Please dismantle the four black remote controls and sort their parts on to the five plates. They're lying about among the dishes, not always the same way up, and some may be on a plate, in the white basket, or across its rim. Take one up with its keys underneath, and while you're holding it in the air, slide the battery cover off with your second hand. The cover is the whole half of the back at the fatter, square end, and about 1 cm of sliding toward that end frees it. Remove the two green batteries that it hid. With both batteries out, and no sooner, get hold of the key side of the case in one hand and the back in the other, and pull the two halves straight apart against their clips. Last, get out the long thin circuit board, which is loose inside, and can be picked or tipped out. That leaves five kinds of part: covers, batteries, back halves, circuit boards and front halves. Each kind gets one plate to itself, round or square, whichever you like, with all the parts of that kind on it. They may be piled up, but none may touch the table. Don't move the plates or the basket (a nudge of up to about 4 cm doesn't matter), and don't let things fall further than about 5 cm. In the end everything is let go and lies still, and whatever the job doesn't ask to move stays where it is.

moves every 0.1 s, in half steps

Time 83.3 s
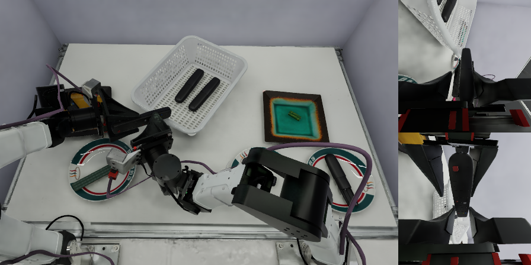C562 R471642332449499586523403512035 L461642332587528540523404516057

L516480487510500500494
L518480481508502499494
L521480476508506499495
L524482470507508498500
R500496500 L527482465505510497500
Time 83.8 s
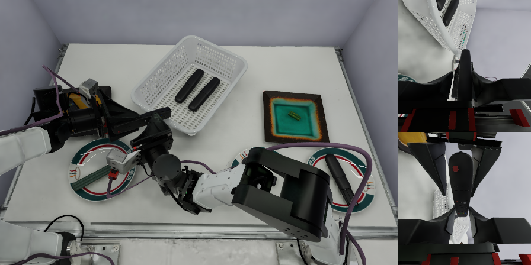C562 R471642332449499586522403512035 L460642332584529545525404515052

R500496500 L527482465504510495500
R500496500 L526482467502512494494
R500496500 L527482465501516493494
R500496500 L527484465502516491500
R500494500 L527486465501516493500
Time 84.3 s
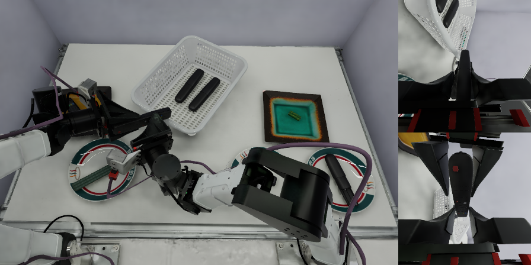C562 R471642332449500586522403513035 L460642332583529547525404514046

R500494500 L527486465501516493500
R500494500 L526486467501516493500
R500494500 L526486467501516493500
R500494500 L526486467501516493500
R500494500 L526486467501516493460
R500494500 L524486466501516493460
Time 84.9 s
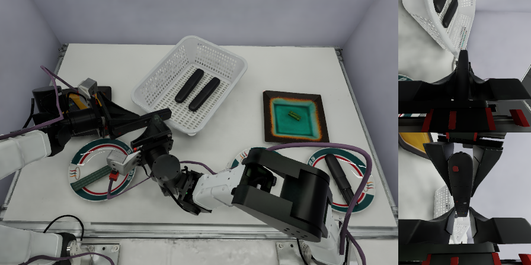C562 R471643332449501586521403513035 L461641332583529547526404514034

R499488502 L524488466499516492465
R499488502 L522490466499516492466
R499488502 L522490466499516492466
R499488502 L522490466499516492490
R499488502 L523490467499516492490
R499488502 L522490466499516492490
R499488502 L522490466498516493490
R499488502 L522490466498516493490
R499488502 L522488466499516492490
R499488502 L522490466498516493490
R499488502 L522490466498516493490
R499488502 L522490466499516492490
R499488502 L522490466498516493490
R499488502 L522490466498516493490
R499488502 L522490466498516493490
R499488502 L522490466498516493490
R499488502 L522490466498516493490
R499488502 L522490466498516493490
R499488502 L522490466498516493490
R499488502 L522490466499516492490
R499488502 L522490466498516493490
R499488502 L522490466498516493490
R499488502502500504522 L538464474511520493490
R499488502502500504522 L555440479522526495490
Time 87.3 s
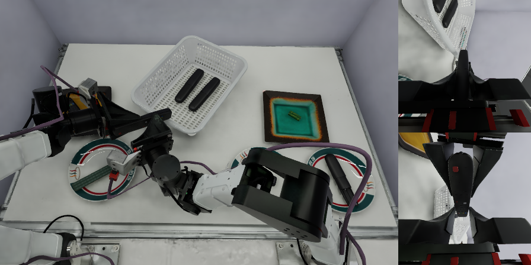C562 R471643332449500586521403513044 L463641331584529545526404512034

R499488502502500504522 L560430481527528495490
R510490475 L554416496538524497490
R524494447502498501500 L539404518550518498490
R525502446 L533408523548514497490
R538508436494496498500 L532404528555514498490
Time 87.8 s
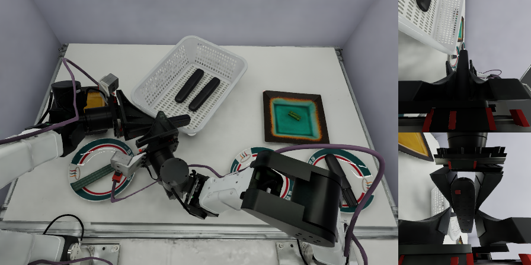C562 R475638329449496586526404511056 L474636327591525534526403501034

R540516427488492496500 L530402534562512498490
R542524434487494494500 L525406533560510499490
R550520443476488499505 L531402535568512498490
R559522455465484503505 L531404535572512499490
R572528457455480503500 L535410530578516498490
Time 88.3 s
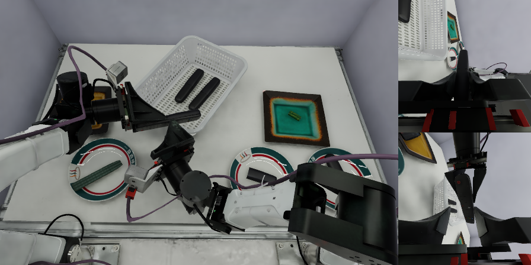C562 R484633318443499582530406519061 L481629328594518530525406478034

R571526459448476505500 L539418525580516499490
R561534464445472505500 L538434520577518499490
R558552465443470501500 L538448517574518500490
R553570462440468499500 L534460514574518500490
R547578460440466496500 L533468513575518498490
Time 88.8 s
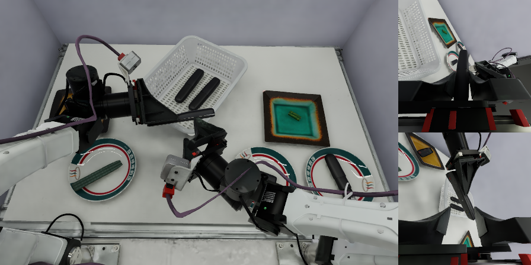C562 R498625314431508572537419544061 L489625327597510522521418446034

R542582459438466497500 L530478511575518498490
R539582460438466497500 L529488505575518498490
R537586460436464498500 L526502500574516497490
R534588460436462498500 L523514493571516497490
R529590459434462499500 L520532488571516497490
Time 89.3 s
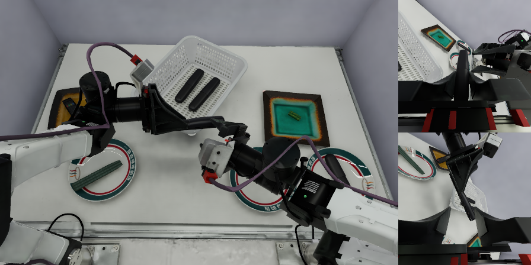C562 R507626313419517557535436569061 L495629323599505511512440421034

R523590457436460500500 L520538485570518499490
R519590456435460502500 L518546484571518497490
R517586460435460505500 L516550482571518497490
R513582461435460508500 L513558480571516497490
R507582465435460508500 L512560479569516496490
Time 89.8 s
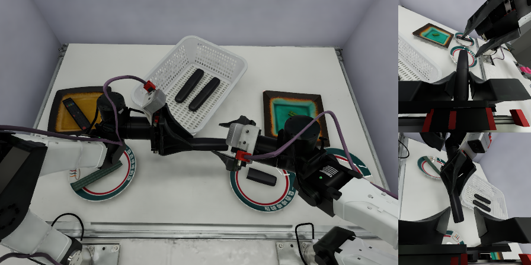C562 R514633313410523537525459588061 L499643316600506499501465406034

R500574464445466505500 L507540488561510494490
R495562468451470504500 L505540491556510493490
R493548474457472507500 L502538494553508494490
R495544483459476506500 L503542492549508493490
R496536492465480506500 L503538492542508495490
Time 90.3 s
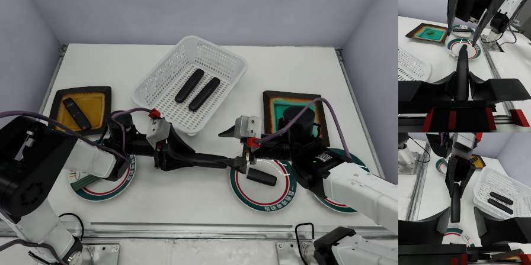C562 R515641311405526518513481597061 L499656310599507492493486401034

R493522489473486505500 L503516502535504494490
R491514488482488504500 L501494511529502492490
R493514489484492500500 L500484516523500493490
R495516493486494499500 L499486514518498494490
R495518496486496499500 L500488513514498496490
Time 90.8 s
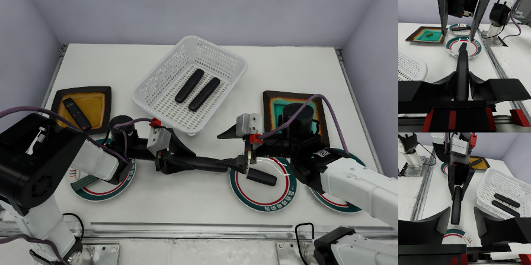C562 R514641310404524513509485598061 L500658309599507491491495401034

R495518496487498497500 L500488513512498497490
R498520496487498497500 L499492512510498497490
R500512497491500498500 L499494512507498498490
R500520497490500497500 L498494509
R501528496488500496500 L499496507
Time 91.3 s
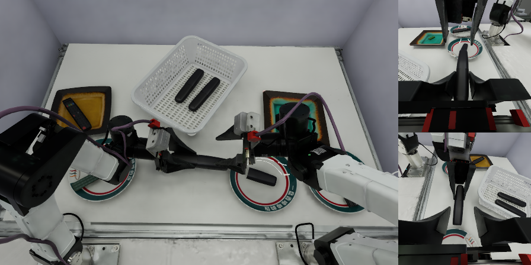C562 R514643310404525511508490599061 L500657310599506491491500400034

R501532496487500494500 L499498504
R501524496491500495500 L499500504
R502520497492500497500 L499500504
R501518498495500496500
R501522498494500495500
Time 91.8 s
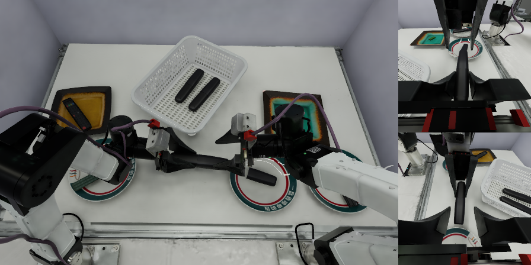C562 R514648310404528509508496600061 L500657310599505491491501400034

R501524498492500497500
R501522498492500497500
R501516498
R501508498
hold
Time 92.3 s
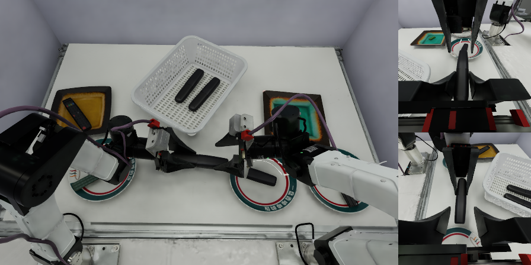C562 R514651310405530508508499600061 L500657310599505491491501400034

hold
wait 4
R501506498
R501512498500502503500
R502516497499502504500
R502522494498504506500
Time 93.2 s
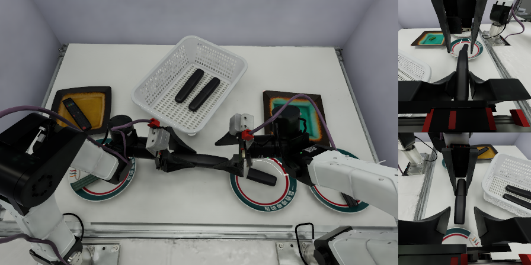C562 R514651310405528509509499600061 L500657310599505491491501400034

R505526491497504508500
R505524491497504508500
R503520492499504507500
R502518494499504507500
R503518492501504508500
